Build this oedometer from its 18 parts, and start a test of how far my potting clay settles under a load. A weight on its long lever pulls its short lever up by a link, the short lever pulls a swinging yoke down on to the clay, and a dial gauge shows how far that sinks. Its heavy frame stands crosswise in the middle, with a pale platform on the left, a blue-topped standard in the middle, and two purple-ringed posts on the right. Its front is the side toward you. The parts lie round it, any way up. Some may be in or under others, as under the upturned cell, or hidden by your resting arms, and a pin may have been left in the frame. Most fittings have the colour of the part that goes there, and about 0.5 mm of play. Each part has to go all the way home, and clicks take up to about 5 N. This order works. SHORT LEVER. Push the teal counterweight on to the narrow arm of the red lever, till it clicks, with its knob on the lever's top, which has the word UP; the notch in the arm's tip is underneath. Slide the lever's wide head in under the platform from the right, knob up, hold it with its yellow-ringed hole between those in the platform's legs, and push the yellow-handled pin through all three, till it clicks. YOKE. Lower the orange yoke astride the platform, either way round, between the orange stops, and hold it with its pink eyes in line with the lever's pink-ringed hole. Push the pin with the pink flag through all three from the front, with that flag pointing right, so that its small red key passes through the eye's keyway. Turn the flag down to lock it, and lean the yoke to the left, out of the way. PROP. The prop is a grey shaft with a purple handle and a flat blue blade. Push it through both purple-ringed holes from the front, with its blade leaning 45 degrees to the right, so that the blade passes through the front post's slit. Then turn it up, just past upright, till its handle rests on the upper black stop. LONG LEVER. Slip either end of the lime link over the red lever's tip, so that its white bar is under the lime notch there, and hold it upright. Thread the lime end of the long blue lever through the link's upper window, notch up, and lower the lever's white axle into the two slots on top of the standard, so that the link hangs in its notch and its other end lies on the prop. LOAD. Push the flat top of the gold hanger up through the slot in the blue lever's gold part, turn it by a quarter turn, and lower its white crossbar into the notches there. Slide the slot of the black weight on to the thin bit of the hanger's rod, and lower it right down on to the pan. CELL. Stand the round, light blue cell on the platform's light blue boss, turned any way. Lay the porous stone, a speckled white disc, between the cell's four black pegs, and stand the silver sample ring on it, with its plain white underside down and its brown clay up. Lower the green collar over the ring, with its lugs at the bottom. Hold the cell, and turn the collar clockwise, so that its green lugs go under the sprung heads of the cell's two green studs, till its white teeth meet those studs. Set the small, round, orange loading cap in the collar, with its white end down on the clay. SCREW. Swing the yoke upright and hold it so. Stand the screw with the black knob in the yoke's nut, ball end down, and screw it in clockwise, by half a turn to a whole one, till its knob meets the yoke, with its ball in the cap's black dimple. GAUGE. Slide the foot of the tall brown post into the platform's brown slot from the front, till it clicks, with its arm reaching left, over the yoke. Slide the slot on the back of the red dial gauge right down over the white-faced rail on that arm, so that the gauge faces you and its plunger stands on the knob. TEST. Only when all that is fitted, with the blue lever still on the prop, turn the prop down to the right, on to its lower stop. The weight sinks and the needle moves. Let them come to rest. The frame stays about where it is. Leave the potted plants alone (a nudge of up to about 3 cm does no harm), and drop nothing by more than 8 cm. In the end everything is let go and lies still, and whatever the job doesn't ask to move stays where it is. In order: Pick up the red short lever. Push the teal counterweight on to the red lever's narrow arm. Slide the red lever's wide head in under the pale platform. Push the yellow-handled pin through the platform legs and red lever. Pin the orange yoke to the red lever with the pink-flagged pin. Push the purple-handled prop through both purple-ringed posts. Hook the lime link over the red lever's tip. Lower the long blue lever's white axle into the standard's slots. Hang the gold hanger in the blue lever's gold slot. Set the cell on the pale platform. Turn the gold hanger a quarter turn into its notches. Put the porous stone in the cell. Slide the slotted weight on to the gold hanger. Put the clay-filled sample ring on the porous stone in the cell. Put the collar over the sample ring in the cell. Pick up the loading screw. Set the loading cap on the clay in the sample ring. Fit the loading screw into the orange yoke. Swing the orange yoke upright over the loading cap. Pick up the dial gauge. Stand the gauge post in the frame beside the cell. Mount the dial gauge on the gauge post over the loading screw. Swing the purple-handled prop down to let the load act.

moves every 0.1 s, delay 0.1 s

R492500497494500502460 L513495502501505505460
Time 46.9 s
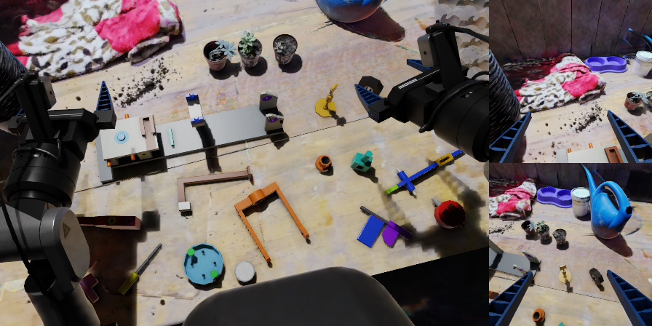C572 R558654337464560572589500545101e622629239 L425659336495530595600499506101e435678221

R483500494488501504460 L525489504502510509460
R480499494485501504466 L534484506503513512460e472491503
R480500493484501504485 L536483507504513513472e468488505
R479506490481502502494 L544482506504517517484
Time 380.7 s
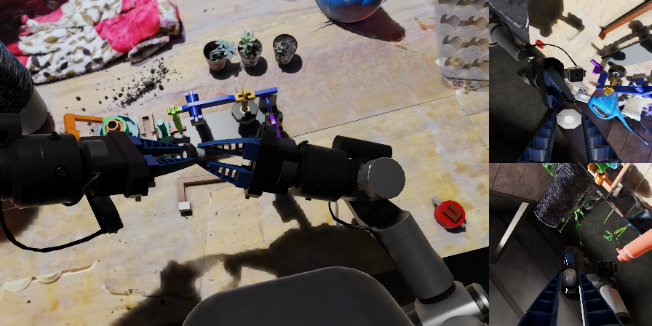C572 R480650301403479512476568430022e582675238 L477647300581554523447551567032e386604225

L501500499500501500470
L501500499500501500470
L501500499500500500470
hold
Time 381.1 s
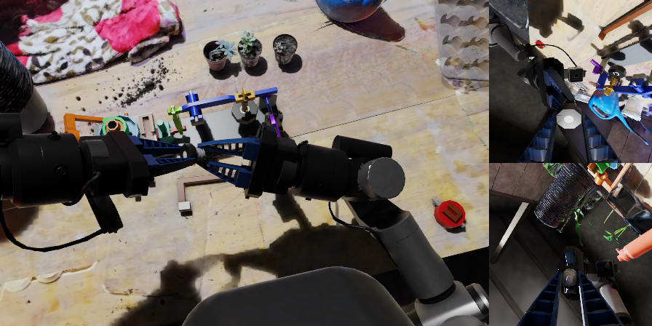C572 R480650301403479512476568430022e582675238 L477648300581554523447551568031e386604225

hold
hold
hold
R500499500500500500514
R500499500500500500510
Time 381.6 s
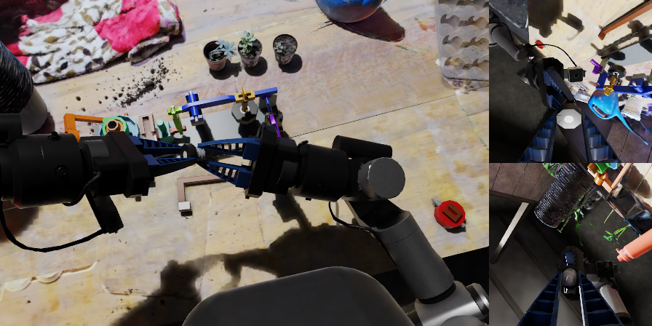C572 R481650301403479512476568430022e582675238 L478648300581554523447551567031e386604225

R500500500500500500508
hold
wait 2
L487494500499499501490
L474488498499499503490
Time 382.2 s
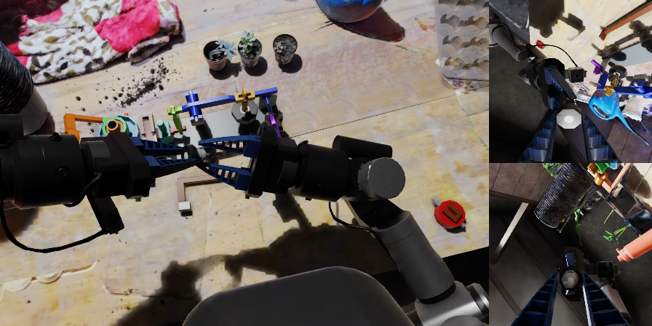C572 R481650301403479512476568430031e582675238 L477647299581554522447551567031e386604225

L467493509496496510490
L467502518493494516490
R492506501500498494500 L469508525492493521490
R483513502500497487500 L469511527490492523490
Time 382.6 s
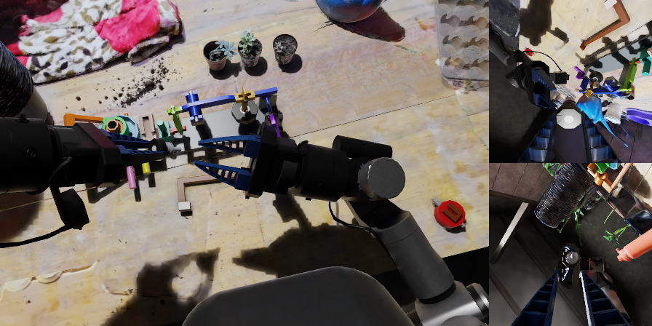C572 R480651301403480512478568430031e582674239 L464647303569569522434547558031e387599226

R478515503501496483500 L470511529490492523490
R476515501501496482500 L469511530490492524490
R472518502503496477500 L472511527490492522490
R467521502505495473500 L475509525491493520490
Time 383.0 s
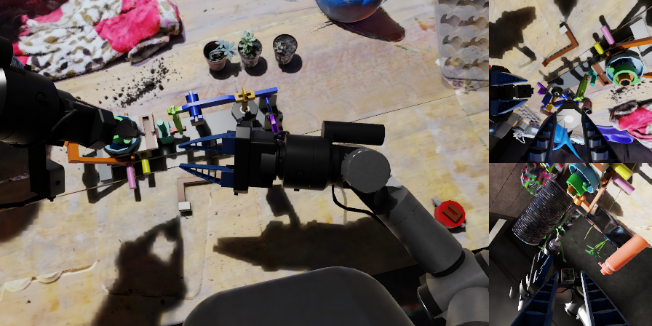C572 R471659302401506508498570429031e586668252 L450653314540591515415530542031e396595241

R468519502510496474500 L478509521492494517490
R470518502514497475500 L481508518493494515490
R474516500517498477495 L483507515494495513490
R475513499520498479495 L485505513495496511490
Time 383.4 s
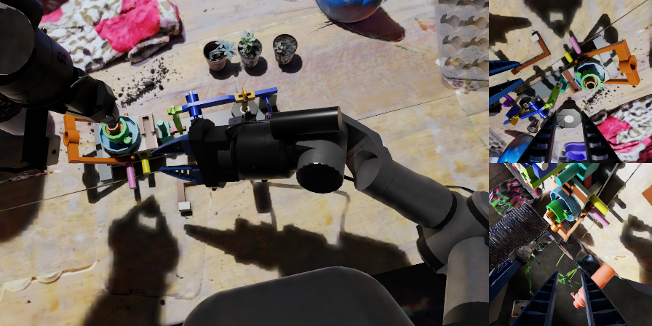C572 R460668304409541509528574439030e581656271 L441656321516598506406514531031e409593253

R477512497521499481500 L486505512495496511490
R479510497522500482500 L486505512495496511490
R480510496522500482500 L493503507497498506490
R480510495522500482500 L498501503
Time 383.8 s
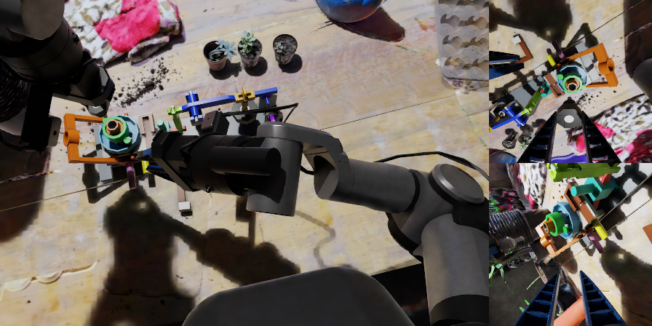C572 R452675305425560527549579463027e567652279 L436658326503600500403503526031e419594261

R480510496522499483500
R480511496522499483500 Le502494499
R482511498522499482500 Le502493499
R482510497522497482500 L497499500
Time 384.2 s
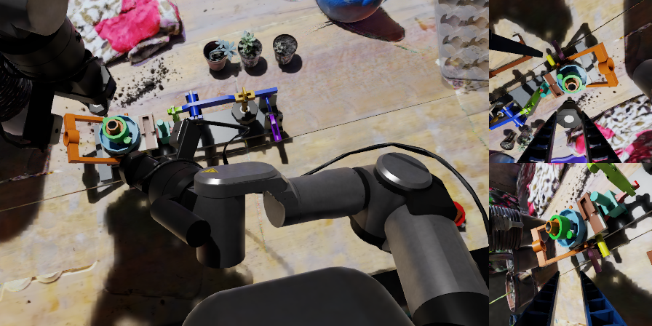C572 R445680305441565548569572487027e550649282 L436659326502600499403502526031e421593261

R484508499523494483500
R485508499522492483500
R488506499521490484500
R490503500521487485500
